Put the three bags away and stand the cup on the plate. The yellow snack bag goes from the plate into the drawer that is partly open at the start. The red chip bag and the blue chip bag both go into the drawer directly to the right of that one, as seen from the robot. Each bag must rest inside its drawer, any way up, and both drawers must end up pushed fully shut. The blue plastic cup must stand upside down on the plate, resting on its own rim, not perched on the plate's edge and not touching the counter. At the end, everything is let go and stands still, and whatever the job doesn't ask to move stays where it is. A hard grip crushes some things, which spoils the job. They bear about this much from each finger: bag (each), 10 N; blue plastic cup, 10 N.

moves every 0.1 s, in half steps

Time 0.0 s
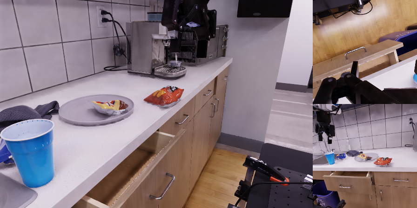C521 R516520362494597476431478431087e615424312

R488524514506496503465
R477550528513492504466
R467572540517488506469
R474562531514490503478
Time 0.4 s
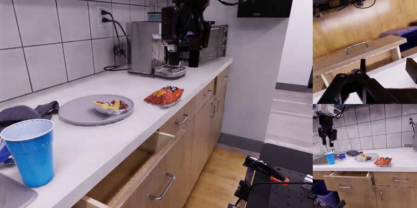C521 R514526365492598480433480428061e613423314

R470566532514488503487
R464568538517486506500
R460576545521484507500
R470558532515486505500
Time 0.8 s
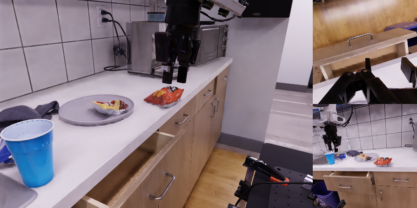C521 R510534370490599486437483425052e607422317

R470562532517486503500
R464564538518486505500
R460574545521484507500
R470560532515486505500
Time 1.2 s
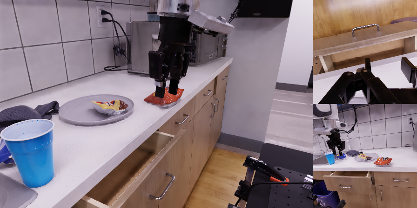C521 R505545375488599494442488420052e598421322

R468564533515486505500
R464566538517486506500
R460574542521484507500
R461586540520484506500
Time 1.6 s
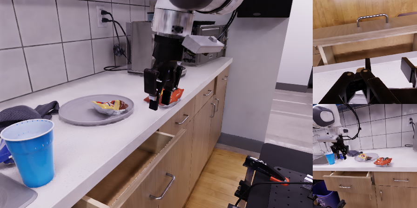C521 R502552380486599500445492417052e590421327

R463594536517486506500
R464590532515486505500
R468592528513488504500
R468594525511490503500
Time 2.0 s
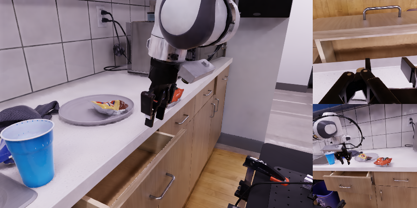C521 R498566384484598506450497414052e578423334

R471582522508492503500
R473586518506494503500
R473590515504494504500
R476576512503496503500
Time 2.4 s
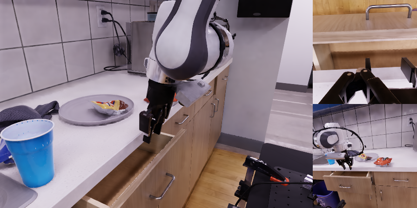C521 R496580385483598509452500412052e565429341

R479582515
R480586517
R481572515
R484580515
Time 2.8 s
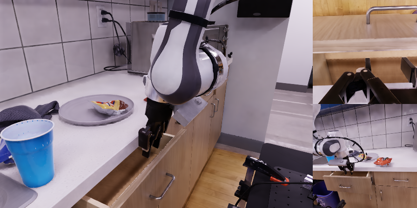C521 R496591386484598509453500412052e555435348

R486586514
R487570513
R500548506
R517530495
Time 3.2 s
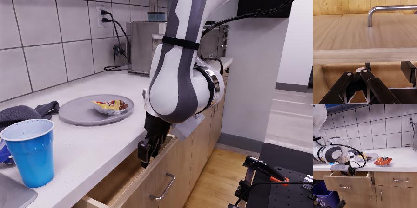C521 R495600387482598510453500412052e549441353

R546516478497500497500
R574508464493500490500
R577506462495500489500
R594502454492500486500
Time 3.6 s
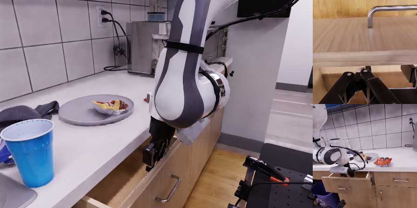C521 R499602384484598509453500412052e549442354

R606498448490500481500
R597492454490500481500
R603490451489500480500
R601488452490500481500
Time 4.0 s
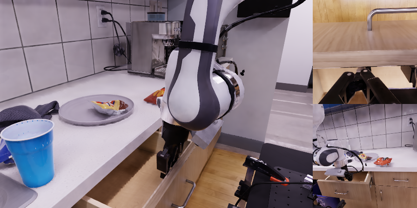C521 R508603379490599505453500412052e551440353

R591486456492500483500
R584486460493500484500
R576486466493500487500
R566484470495500489500
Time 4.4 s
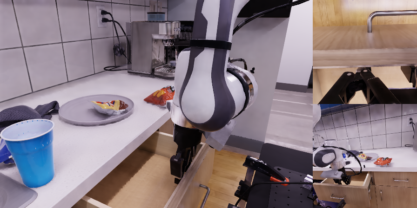C521 R519603374496600502453500412052e553438350

R557484476494500491500
R546484481496500493500
R540484484497500494500
R536484485
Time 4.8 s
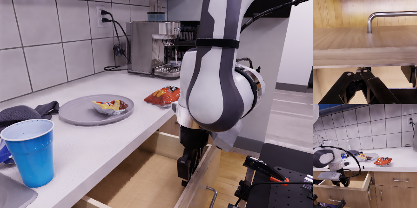C521 R523603372498600501453500412052e554437350

R537484486
R538486485
R540486484
R537486486
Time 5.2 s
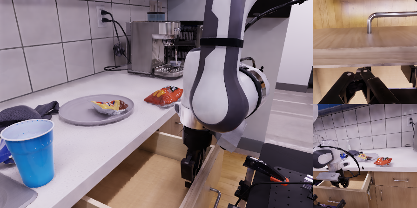C521 R525603370499600501453500412052e554436349

R531486489
R524486493
R521486496
R517486497
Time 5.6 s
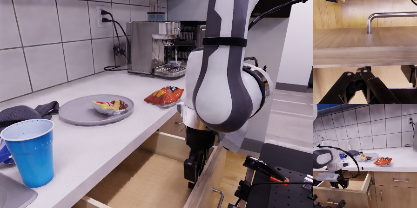C521 R527603370500600500453500412052e555436349

R517488497
R514490497
R509494497
R504498499
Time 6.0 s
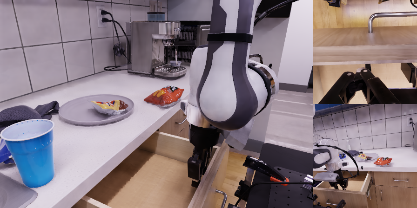C521 R529601369500600501453501412052e557434347

hold
R497502503
R496504501
R496504501
R496504501
R496504501
R496504501
R496504501
R496504501
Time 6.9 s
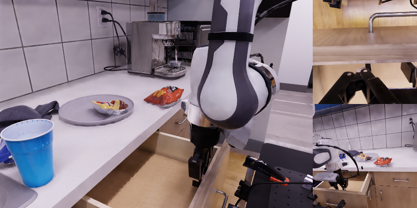C521 R529601369500600501453500412052e557434347

R496504501
R496504501
R496502501
R496502501
R496502501
R496502501
R496502501
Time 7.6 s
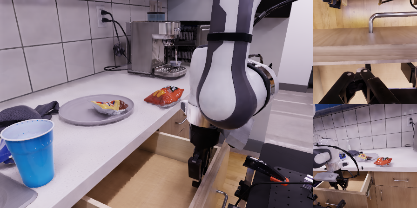C521 R529601369500600500453500412052e557434348

R496500501
R484476507
R476452512
R477408517
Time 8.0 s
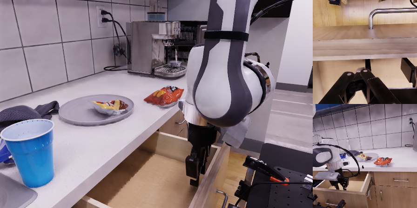C521 R527600371501600500453500412052e559433346

R483366517
R486334514
R489318508
R479322515499504504500
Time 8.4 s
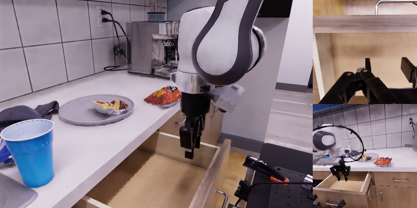C521 R524584376502600500455501411052e574425337

R467334526500504506500
R445358547501504504500
R431378564
R419398578
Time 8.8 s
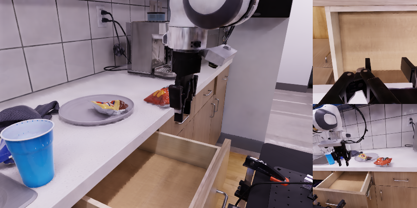C521 R516559383499600500455500411052e591421330

R412412585
R412434579
R414454569
R415470562
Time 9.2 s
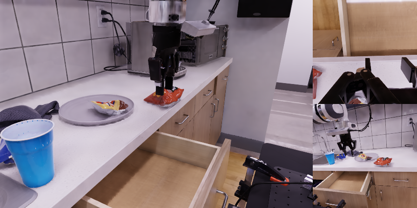C521 R504547395498600502454501411052e587422332

R436486543
R433492543
R429494544
R420490550
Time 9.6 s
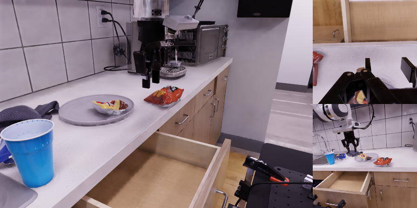C521 R495544402499600501454501411052e579423336

R434494541
R430498543
R423502544
R413502548
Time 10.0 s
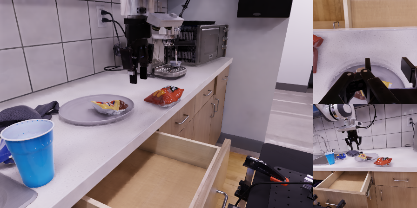C521 R487543407499600501454500411052e571426339

R429502538
R424504540
R421504543
R410502548
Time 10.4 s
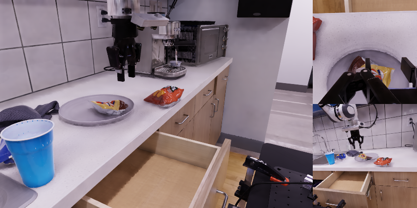C521 R476543414499600501454500411052e561431343

R426502538
R423504541
R420504547
R414502549
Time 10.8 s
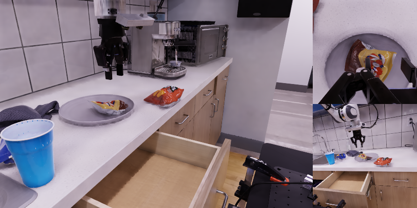C521 R466544420500600501454501411052e553436347

R426502544
R433502540
R440502536
R444500532
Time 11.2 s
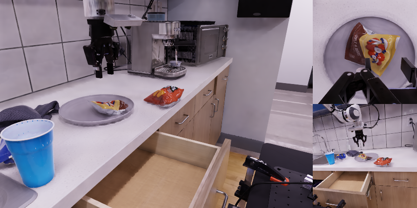C521 R457544425500600501454501411052e546443351

R450498526
R456498523
R462498518
R467498515
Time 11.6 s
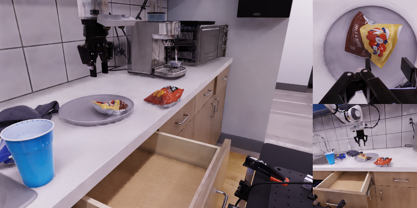C521 R453544428500600501454501411052e542447354

R470498512
R472498511
R472498511
R476498509
